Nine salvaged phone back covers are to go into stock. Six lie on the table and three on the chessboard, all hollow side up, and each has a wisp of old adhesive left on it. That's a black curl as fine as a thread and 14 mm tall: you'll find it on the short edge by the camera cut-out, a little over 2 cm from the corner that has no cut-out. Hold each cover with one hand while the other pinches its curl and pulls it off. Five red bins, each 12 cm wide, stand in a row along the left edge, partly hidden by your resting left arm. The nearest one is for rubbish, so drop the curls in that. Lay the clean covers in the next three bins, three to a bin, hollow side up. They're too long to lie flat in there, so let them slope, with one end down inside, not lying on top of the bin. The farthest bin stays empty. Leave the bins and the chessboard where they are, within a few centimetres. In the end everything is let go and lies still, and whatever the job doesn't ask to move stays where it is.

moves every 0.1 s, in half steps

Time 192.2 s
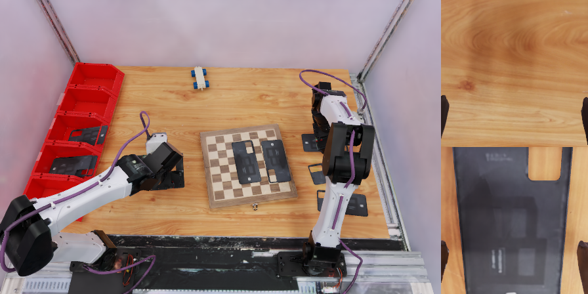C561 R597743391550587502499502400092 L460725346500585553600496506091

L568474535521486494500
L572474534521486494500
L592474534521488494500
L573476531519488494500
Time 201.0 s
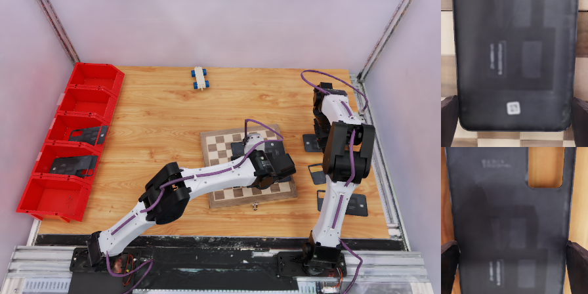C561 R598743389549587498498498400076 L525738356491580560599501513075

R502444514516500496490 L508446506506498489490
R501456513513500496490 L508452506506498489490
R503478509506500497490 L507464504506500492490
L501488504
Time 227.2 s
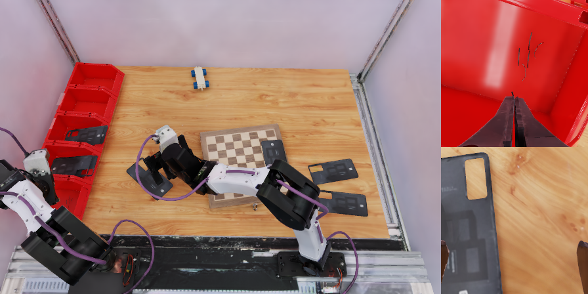C561 R457727366442552563576508564091 L376730334490588547598499521001

R591502495473512489500 L494520511506508500499
R605502498471514489500 L497524508504508499499
R591500497475514491500 L500522506503506497499
R593498498475514491500 L501514504503506497527
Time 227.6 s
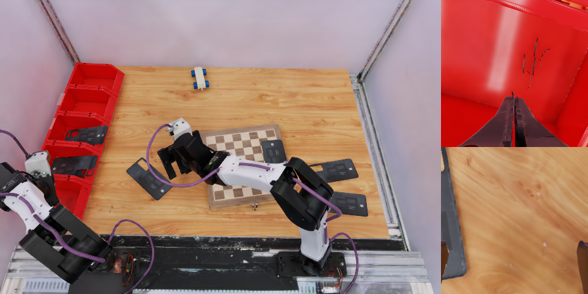C561 R469727368450562560581510557091 L375732334490587548598500521002

R592502493473514489500 L501506507503506497527
R602504492471514489500 L503504506503506497523
R587500493476512492500 L505504506502506496500
R589498496476514492500 L507506504502506496500
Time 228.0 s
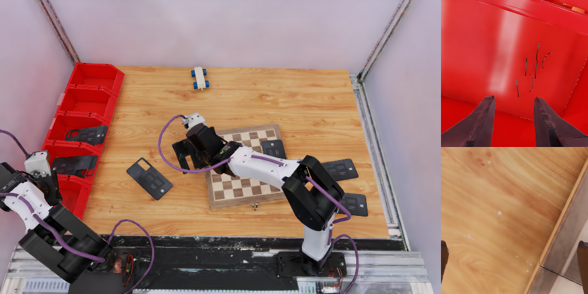C561 R482728370458572556586511550091 L375732335490587549598500520027

R589498493475512491500 L506506503502506496500
R598500493471514489500 L504504502
R581492493476512492500
R579484497479512492500
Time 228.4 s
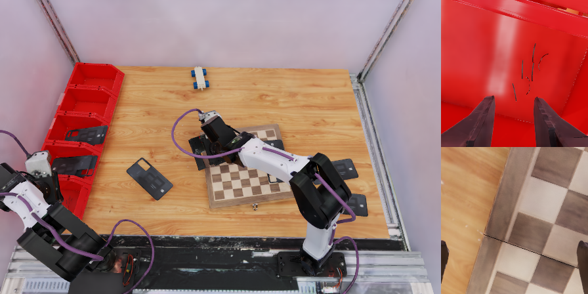C561 R496732371468582548590511542091 L375733335492586550598499518027

R576476500480512494500
R585472503478512494500
R572474504483510497500
R578478501482510492500
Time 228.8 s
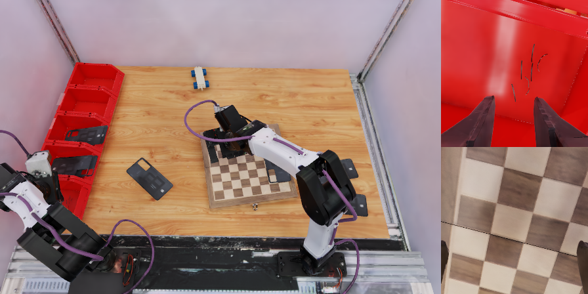C561 R508731373475588541594511533091 L375733335492586550598499518027

R578482496481508491500
R586482499476508489500
R574486500482508492500
R579494497478508491500
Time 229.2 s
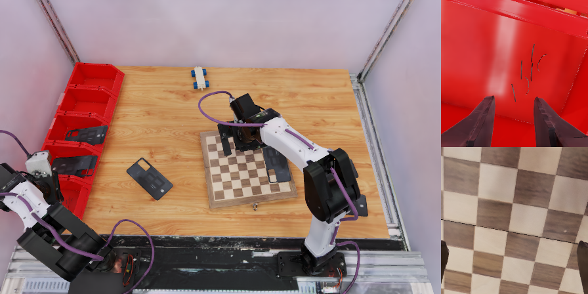C561 R520728375481592535596510526091 L375733335492586550598499518027

R580506491472506488500
R589508493468508486500
R575510493473506489500
R580516489472508488500
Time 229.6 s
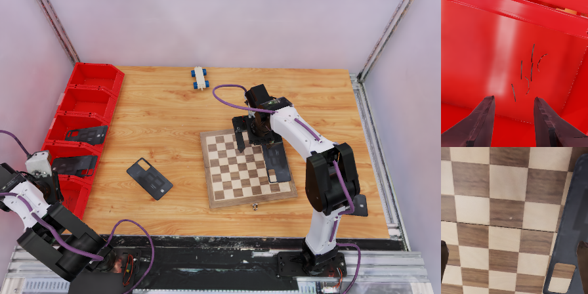C561 R532728377488596526598507518091 L375733335492586550598499518027

R578516484471506486500
R580514491471508486500
R574516491472508488500
R560524485473506489500
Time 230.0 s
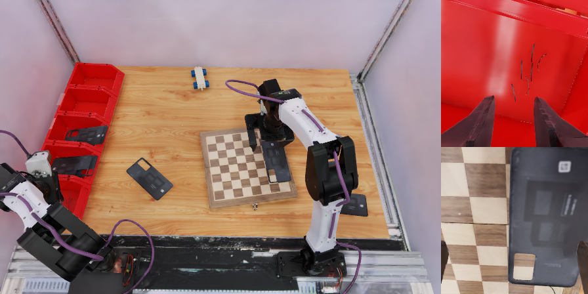C561 R543730378494599516599504512091 L375733335492586550598499518027

R543528482478502491500
R533530483481502491500
R530528485485502492500
R526522490488502493500
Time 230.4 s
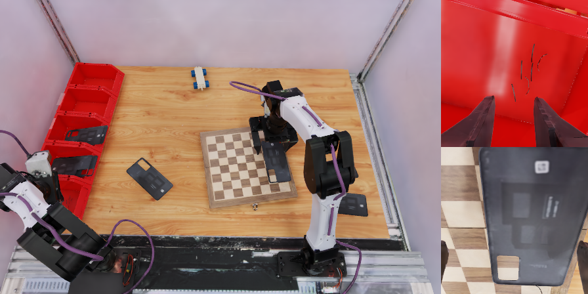C561 R546734377496600508599503511091 L375733335492586550598499518027

R524516491490502495500
R519514491490500495500
R513518491492500494500
R512520489492500494500
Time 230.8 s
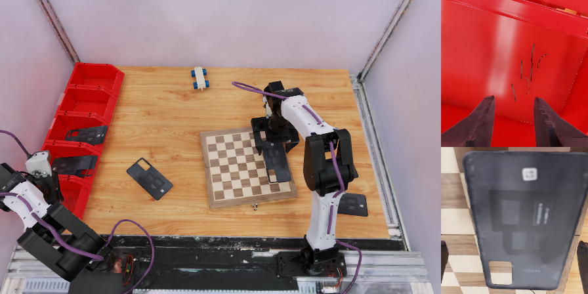C561 R548736377497600506599503510091 L375733335492586550598499518027

R512522489492500494500
R510518490493500496500
R510514490493500496500
R512510492496500496500
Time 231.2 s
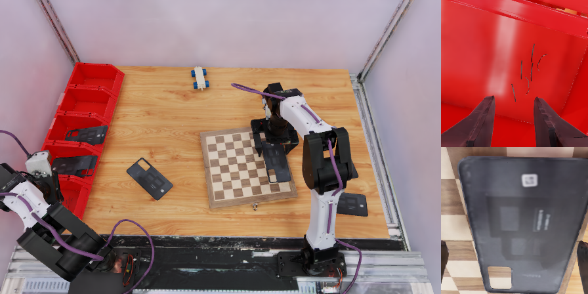C561 R548738377497600504599502510091 L375733335492586550598499518027

R512506492
R510504493
R510504493
R510504493
R509504492
R507504493
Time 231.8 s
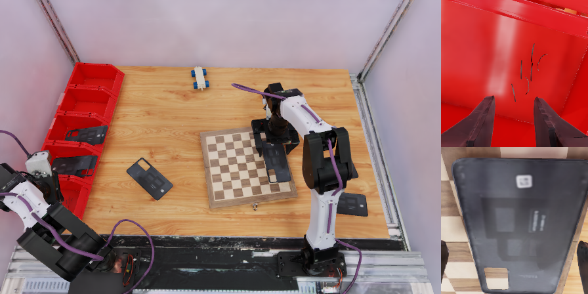C561 R549738377498600504599501510091 L375733335492586550598499518027

R503504492
R503504492
R502504490
R500504492
